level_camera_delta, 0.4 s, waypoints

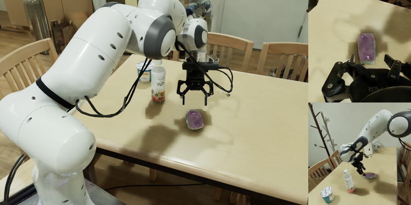R 169 676 919, -2 87 -50, -100 0 3, 87. Camera 732, 0 58 81, 100 0 0

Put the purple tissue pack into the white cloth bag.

R500538489500497500501
